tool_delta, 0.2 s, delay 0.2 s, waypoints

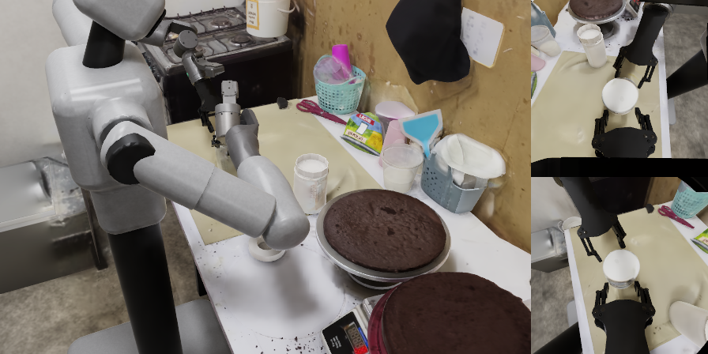R -97 787 1162, -5 71 71, 100 0 7, 60. L -128 780 1250, 41 70 -59, -81 0 -58, 62. Camera 930, 0 61 79, 100 0 0

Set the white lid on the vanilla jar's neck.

R500492494502501501499 L497469496491499511498
